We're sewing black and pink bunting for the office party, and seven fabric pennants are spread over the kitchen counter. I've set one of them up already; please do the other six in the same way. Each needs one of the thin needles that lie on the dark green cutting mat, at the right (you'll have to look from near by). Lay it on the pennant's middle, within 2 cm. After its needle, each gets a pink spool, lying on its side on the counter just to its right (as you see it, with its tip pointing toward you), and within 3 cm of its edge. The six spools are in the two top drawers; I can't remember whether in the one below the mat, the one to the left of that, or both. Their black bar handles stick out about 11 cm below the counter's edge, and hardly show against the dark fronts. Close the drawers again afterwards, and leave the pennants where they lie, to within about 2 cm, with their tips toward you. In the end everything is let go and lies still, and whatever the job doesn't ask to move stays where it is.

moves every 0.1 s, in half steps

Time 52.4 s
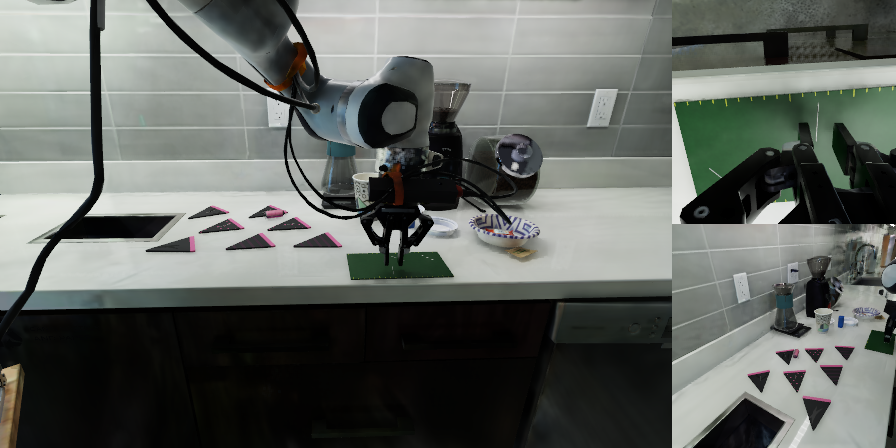C523 R531583402499600500400499503022e445472330

R498498496
R498498496
R497498498
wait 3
R497498498
R497498498
R497498498
R500512497
R500526497
R500532497
R503536500
R506532502
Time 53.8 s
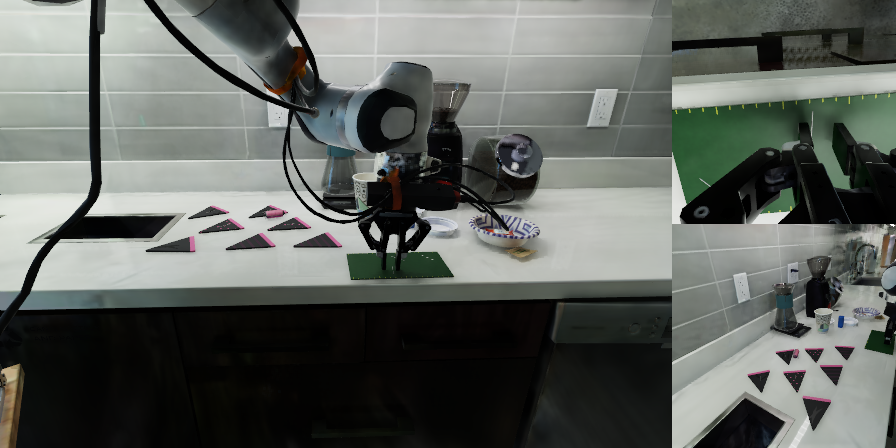C523 R529585401498600499400498502022e445473330

R510528503
R512522504
R512518504
R512518504501500496478
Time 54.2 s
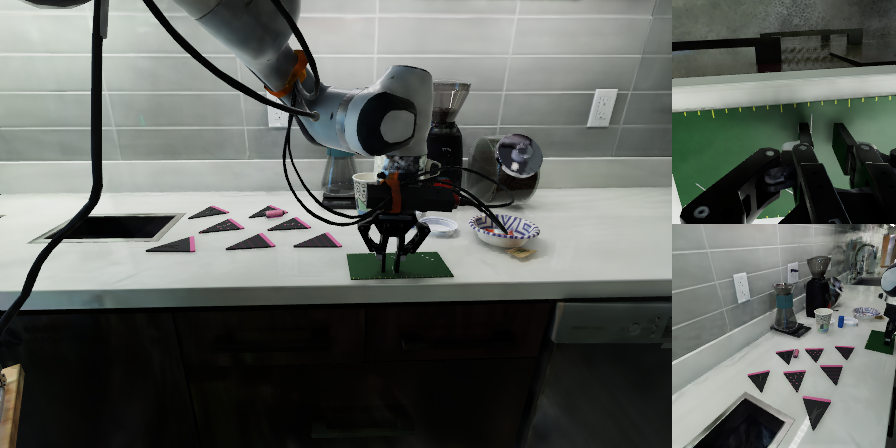C523 R529586401497600499400498502021e446473330

R512518504501500496478
R510518503501500496481
R507518500500500497490
R501516498
